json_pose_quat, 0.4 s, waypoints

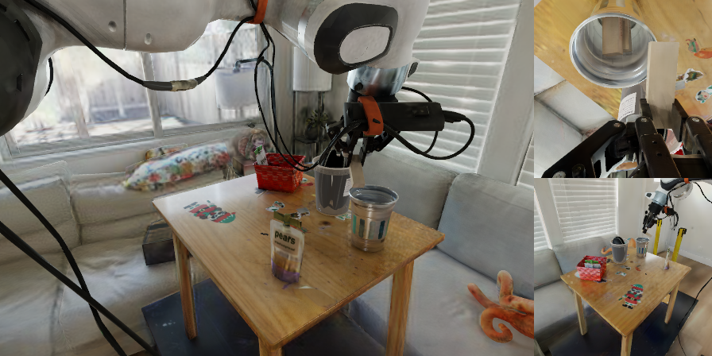R 683 -147 196, 28 29 -92, -70 71 0, 23. Camera 142 -454 402, 64 67 -38, 72 -70 -2
{"arm": {"position": [0.683, -0.147, 0.196], "rotation": [0.189, -0.372, 0.905, 0.080], "gripper": 0.023}}

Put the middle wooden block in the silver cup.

{"arm": {"position": [0.702, -0.166, 0.199], "rotation": [0.309, -0.360, 0.871, 0.129], "gripper": 0.000}}
